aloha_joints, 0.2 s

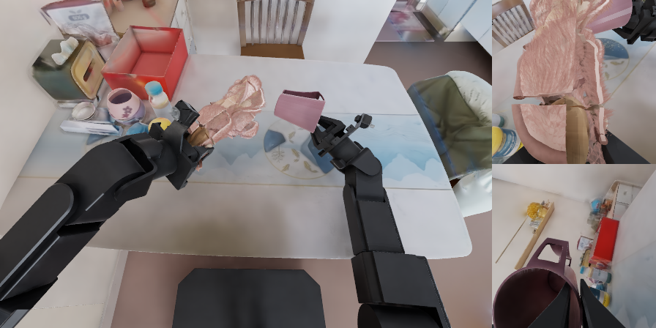R joints -6 4 -4 -80 -92 21 44, 588 -135 169, 74 65 20, 29 -4 -96, 10. L joints 6 -35 -28 127 28 -5 -54, 464 107 219, 64 -53 -55, -71 -69 -16, 29. Torso joints 53. Base. Camera 218 24 573, 50 0 -86, 1 -100 1
[0.111, -0.613, -0.490, 2.216, 0.495, -0.079, -0.941, 0.29, -0.103, 0.062, -0.064, -1.393, -1.608, 0.370, 0.767, 0.10, 0.053, 0.000, 0.000, 0.000]

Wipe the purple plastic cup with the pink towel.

[0.016, -0.680, -0.456, 2.229, 0.495, -0.090, -0.842, 0.18, -0.103, 0.062, -0.064, -1.393, -1.608, 0.370, 0.767, 0.00, 0.053, 0.000, 0.000, 0.001]
